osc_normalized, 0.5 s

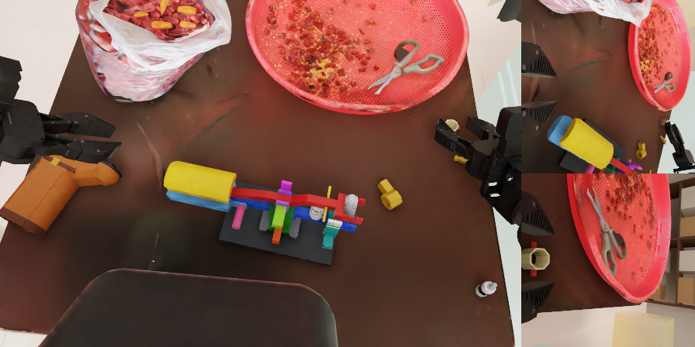R 615 -412 44, 84 17 -51, 20 -98 0, 58. L 438 249 178, 37 -65 -67, -87 -50 0, 30. Camera 73 -45 819, 45 4 -89, 9 -100 0

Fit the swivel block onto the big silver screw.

[0.033, 0.005, -0.032, 0.000, 0.000, 0.000, -0.08, 0.000, 0.000, 0.000, 0.000, 0.000, 0.000, 0.43]
